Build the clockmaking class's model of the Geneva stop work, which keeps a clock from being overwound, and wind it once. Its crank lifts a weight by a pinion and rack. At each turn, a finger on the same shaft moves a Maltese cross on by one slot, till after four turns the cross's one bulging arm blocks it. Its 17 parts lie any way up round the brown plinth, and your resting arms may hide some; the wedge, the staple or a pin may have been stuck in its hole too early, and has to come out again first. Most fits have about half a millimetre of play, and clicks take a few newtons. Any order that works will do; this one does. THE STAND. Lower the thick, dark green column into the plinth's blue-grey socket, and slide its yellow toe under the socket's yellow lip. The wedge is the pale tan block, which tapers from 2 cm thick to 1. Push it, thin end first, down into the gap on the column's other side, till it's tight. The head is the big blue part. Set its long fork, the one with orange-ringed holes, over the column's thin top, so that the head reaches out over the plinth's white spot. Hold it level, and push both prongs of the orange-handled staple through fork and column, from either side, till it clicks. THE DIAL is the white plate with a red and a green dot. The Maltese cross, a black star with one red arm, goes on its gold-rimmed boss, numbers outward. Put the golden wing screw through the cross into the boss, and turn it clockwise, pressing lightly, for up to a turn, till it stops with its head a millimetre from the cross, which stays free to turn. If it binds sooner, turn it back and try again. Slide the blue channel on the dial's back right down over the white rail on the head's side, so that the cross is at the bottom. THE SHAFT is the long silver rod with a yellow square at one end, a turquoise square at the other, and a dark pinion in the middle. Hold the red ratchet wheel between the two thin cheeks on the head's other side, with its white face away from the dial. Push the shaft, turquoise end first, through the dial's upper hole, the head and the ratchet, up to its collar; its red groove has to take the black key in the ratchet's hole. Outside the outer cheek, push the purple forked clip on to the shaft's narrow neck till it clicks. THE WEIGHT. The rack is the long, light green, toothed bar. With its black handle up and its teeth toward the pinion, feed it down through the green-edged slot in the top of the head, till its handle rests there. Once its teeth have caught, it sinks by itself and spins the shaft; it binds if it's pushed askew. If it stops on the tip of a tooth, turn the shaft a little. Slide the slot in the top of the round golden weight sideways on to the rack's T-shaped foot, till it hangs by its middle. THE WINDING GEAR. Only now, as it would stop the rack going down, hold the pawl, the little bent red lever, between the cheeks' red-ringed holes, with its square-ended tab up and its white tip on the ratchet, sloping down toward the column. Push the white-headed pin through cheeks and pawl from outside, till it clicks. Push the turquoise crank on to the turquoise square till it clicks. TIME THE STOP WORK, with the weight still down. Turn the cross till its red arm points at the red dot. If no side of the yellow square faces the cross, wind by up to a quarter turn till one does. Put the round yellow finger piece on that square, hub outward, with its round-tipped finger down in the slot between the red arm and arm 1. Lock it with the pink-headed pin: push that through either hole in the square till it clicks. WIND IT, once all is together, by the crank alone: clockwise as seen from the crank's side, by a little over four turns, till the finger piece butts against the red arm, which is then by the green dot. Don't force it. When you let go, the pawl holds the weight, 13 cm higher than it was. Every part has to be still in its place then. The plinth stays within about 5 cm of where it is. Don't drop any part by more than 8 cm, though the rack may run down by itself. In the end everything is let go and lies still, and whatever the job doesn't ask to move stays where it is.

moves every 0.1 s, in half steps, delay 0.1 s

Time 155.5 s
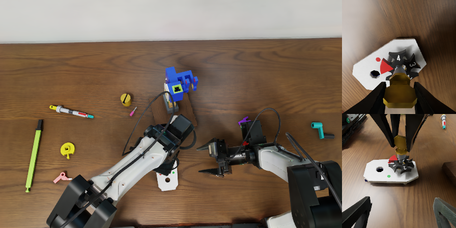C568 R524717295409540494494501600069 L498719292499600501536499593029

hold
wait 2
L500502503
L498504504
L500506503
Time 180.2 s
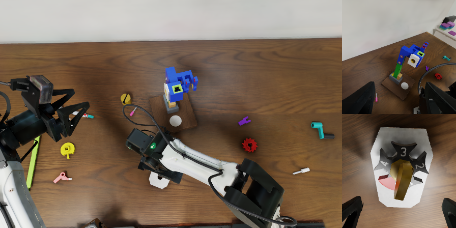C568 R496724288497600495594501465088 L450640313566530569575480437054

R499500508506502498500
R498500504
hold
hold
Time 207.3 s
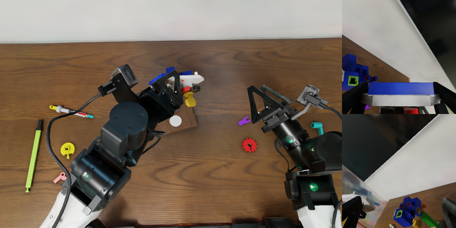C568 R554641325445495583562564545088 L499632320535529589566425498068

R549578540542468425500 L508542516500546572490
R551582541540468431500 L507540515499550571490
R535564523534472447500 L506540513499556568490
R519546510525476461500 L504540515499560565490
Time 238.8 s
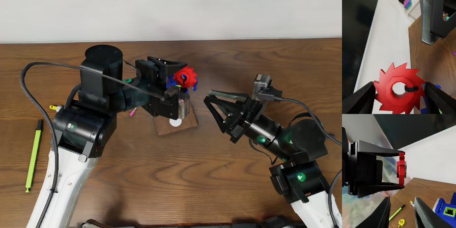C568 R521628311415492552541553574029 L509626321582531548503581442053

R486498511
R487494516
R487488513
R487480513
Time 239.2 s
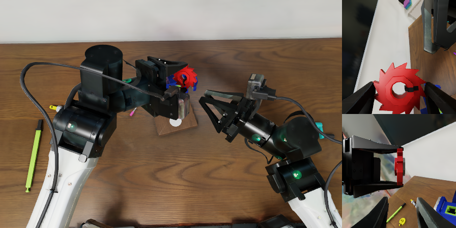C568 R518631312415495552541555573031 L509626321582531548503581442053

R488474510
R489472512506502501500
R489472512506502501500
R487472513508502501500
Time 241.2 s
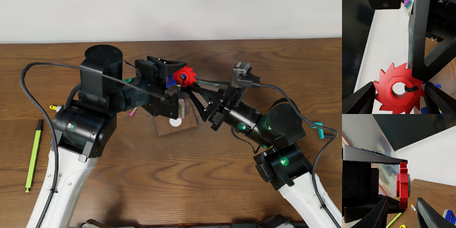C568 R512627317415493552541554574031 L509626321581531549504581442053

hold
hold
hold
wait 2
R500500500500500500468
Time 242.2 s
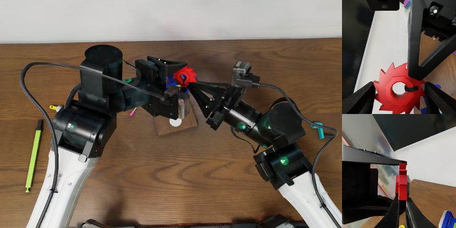C568 R512627317415493553541553574007 L509626321582531549504581442053

R499500498500500500493
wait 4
L498502501500500500526
L498502501500500500526
L500502500500500500521
R505500503
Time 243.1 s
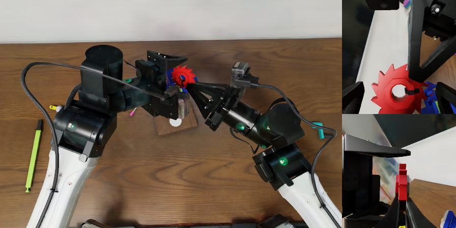C568 R511627317415493552541553574007 L509626321582531548503581442077

R505500503
R505500503
R505500503
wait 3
R513508513497504497493 L498498501
R523516525495508491493 L496498501
R552538551492516481493 L496498501
R571552568492520471493 L497498503
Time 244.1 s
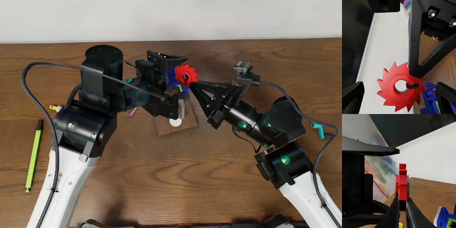C568 R515630321418499557548554569007 L509626321582531548503581442077

R594568573488522466493 L496498501
R603572569486520465493 L493498501
R610574552484516464493 L490496498
R612576543481514464493 L491494495
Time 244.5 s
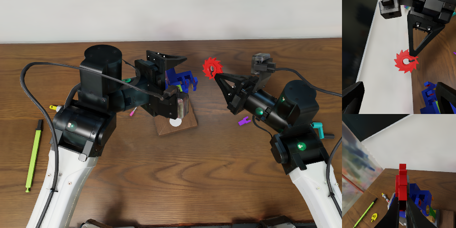C568 R535645333431524568569553550007 L509626322582531549504581442077

R551582505474510462493 L486492489
R487588475470508460493 L479490484
R438582443475508456493 L471482477
R425576430481514451493 L466476468
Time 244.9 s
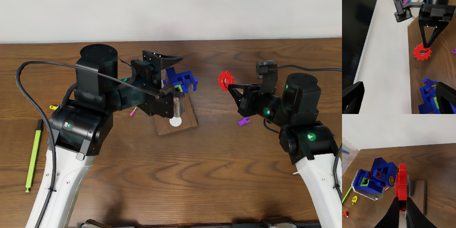C568 R538660331440549563579548537007 L506627322581532549504580440077

R439562423492520442493 L456470469502498499500
R461558424498526437493 L449470472499496498500
R476542483509528438493 L443484506482482494500
R479520541521528444493 L439498537466470489500
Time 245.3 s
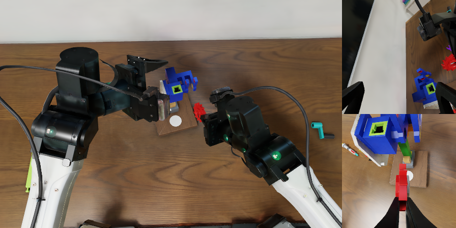C568 R522672313461572557591520537007 L497627319579535551508576435077

R493508573520526461493 L439518561453460484500
R505506569514520476493 L440540578444454482500
R511496545510512490493 L435550579441448481500
R505492525507506496493 L431546577441444481500
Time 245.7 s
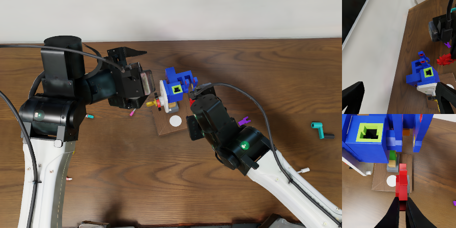C568 R519674322477574564595504530007 L488632328571543555525558422077

R506494513505504496493 L425546572444440482500
R505496512 L423550570445438480500
R503496510 L420556566445436480500
R502500509 L418560564445436480500
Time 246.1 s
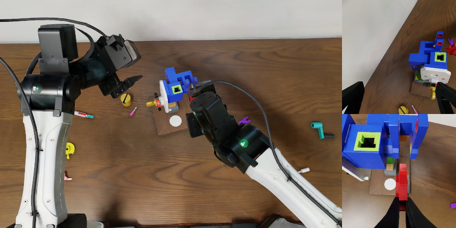C568 R520673323479573565596502529007 L476642339559555559553529420077

R504500507 L416562558448434481500
R502500506 L413564555451432481500
R501498504 L411566549451430481500
L410566545452430482500
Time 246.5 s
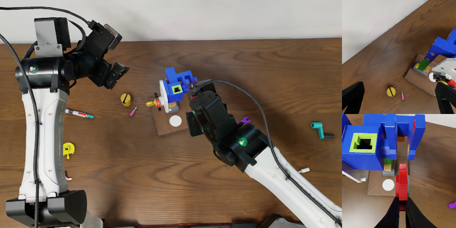C568 R520673324480573566596501528007 L463654348546567558578501437077

L406570540453428484500
L405572536456426484500
L403574530457426486500
L404576524457424486500
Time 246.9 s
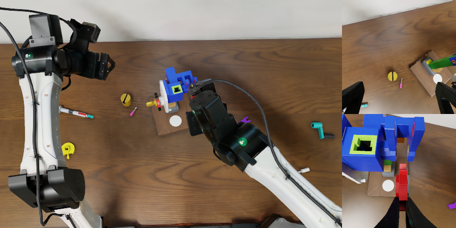C568 R520673324480572566596501528007 L449667354533578553594480471077

L401578519459424487500
L401582514458422490500
L401582509460422492500
L400584504461420493500
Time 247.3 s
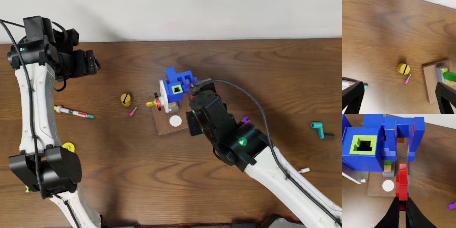C568 R520673325480572566596501528007 L435681356521587543595470513077

L399586497463420496500
L400586491465420498500
L401588483463418499500
L401590480464418501500
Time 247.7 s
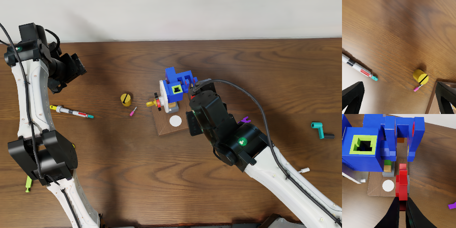C568 R520673325480572566596501528007 L421695355511594531580473554077

L400594473465418505500
L401594467465418508500
L407594462466420509500
L410594460468422511500
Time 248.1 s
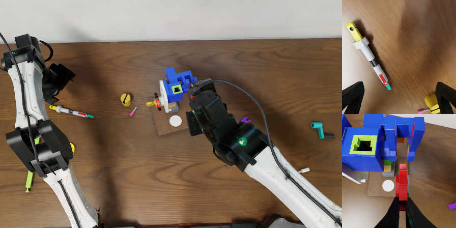C568 R520673325480572566596501528007 L407711351503599516551485584077

L432576465475440510500
L450558474482456512500
L472530484489474512500
L483518488492486509500
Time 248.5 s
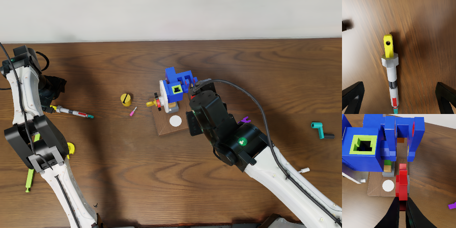C568 R520673325480572566596501528007 L399722346499600504525496597077

L488518489492494506500
L490516490492496506500
L491516492494498505500
L491514492494498505500
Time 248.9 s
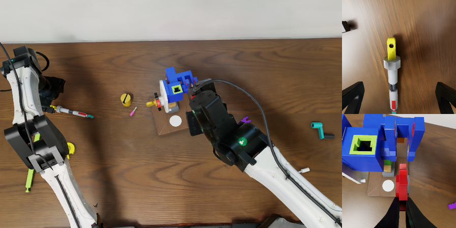C568 R520673325480572566596501528007 L398722346497600503521497598077

L494514492493500504500
L495512494494500502500
L497508497
hold
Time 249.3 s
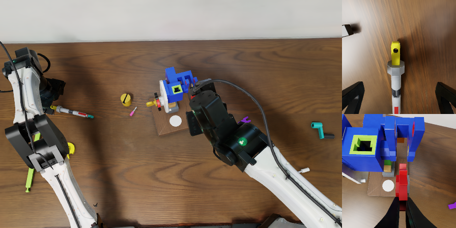C568 R520673325480572566596501528007 L397725345495600500521501598077

L500492503
L500492503
L501492504
L500494503
L500494503
L500494503
L501496502
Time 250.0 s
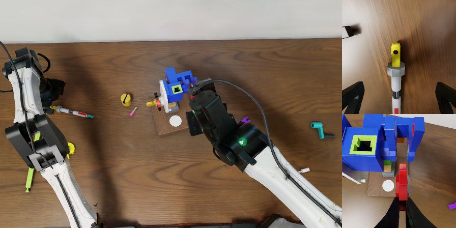C568 R520673325480572566596501528007 L397725345495600501521501598077

hold
hold
hold
L502504499500500500476
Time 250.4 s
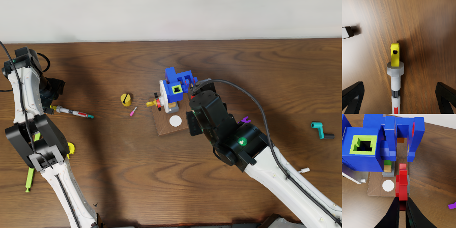C568 R520673325480572566596501528007 L397724345495600501521500598077

L503510497500500500476
L503514495499500498489
L502518493
L501516494
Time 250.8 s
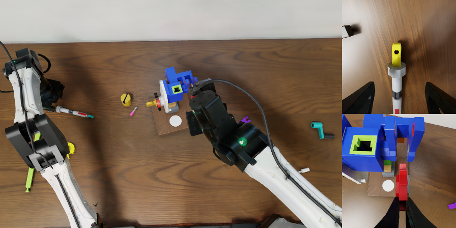C568 R520673325480572566596501528007 L397726345495600500521501598054

L502516493499498498500
L502514493
L501514494
L499516493
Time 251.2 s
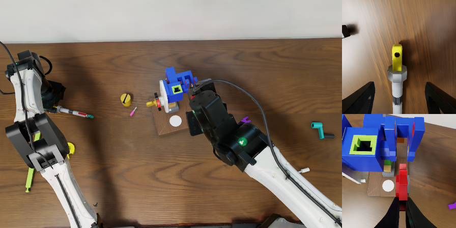C568 R520673325480572566596501528007 L397729344495600499521502598054

L499512496
L497512497
L499514496
L499516496
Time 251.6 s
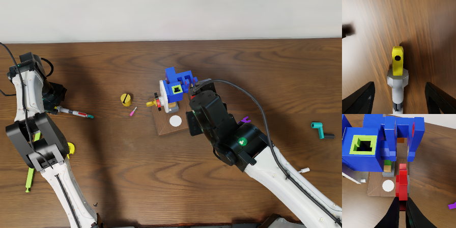C568 R520673325480572566596501528007 L397731344495600500521501598054

L498518494
L499518496
L498520494
L498522494
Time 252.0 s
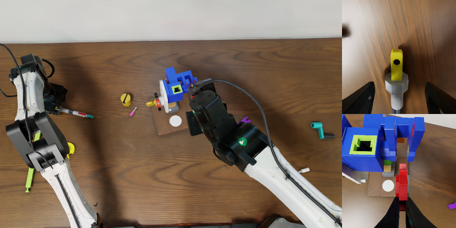C568 R520673325480572566596501528007 L397733345495600500521501598054

L499524493
L500522490
L500518490
L499516493
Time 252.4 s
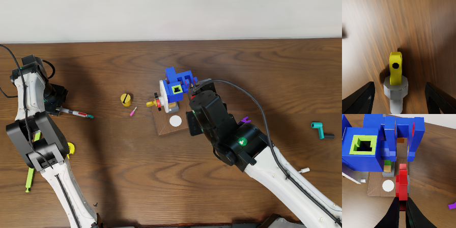C568 R520673325480572566596501528007 L397734345495600501521501598054

L499514493
L499514493
L499514493
L499512493
L499508496
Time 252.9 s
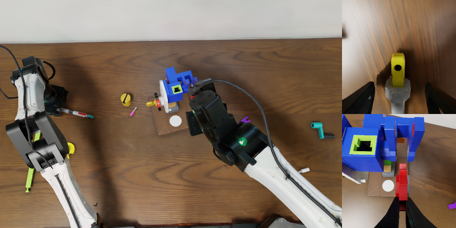C568 R520673325480572566596501528007 L396735344495600500520501598054

L502504499
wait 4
L501502502
L500502503
hold
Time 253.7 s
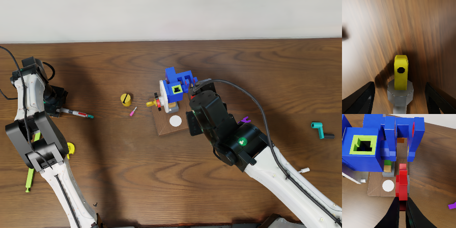C568 R520673325480572566596501528007 L396736344495600499520501598054

hold
L498498504
L498498504
L498498504
L498498504
hold
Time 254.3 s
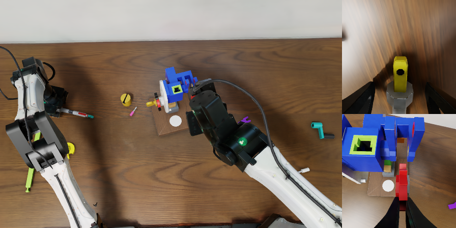C568 R520673325480572566596501528007 L396736344495600500520501598054

hold
hold
hold
hold
L500498500501500502460
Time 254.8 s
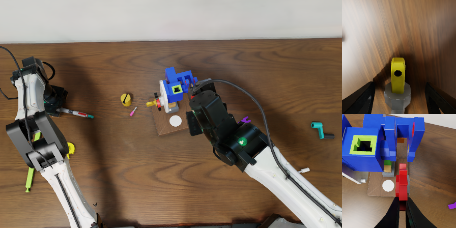C568 R520673325480572566596501528007 L396736344495600500520501598054

L500498500501500502460
L502498496500500500468
L500498497500500500477
L502498496500500500477
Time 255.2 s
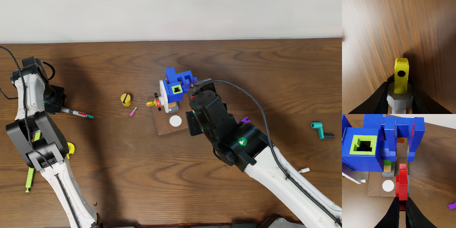C568 R520673325480572566596501528007 L396736344495600500520501598024

L500498497500500500477
hold
hold
hold
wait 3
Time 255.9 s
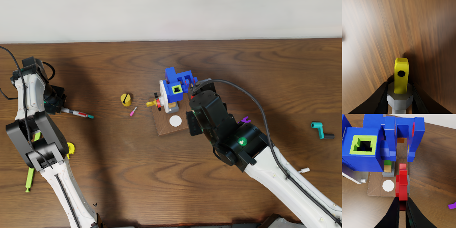C568 R520673325480572566596501528007 L396736344495600500520501598024

L502496499
L502492499
L500488500
L500480500
L498472501
L498460504
L495448509
L491428518508500504490
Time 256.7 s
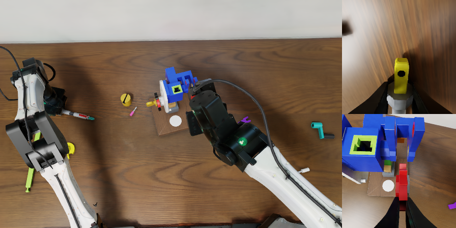C568 R520673325480572566596501528007 L398735341497600496520505598024

L489412522512500505490
L503410532512486505490
L519410536512470505490
L536432548514448507490
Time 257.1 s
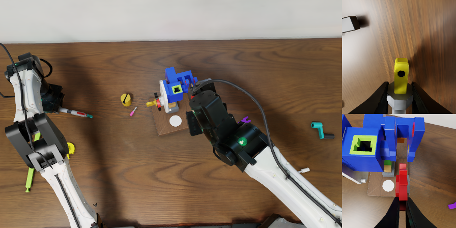C568 R520673325480572566596501528007 L398725342498600495514505599024

L556464547511432507490
L570492541508422504490
L569506537505416503490
L562522529503416503490
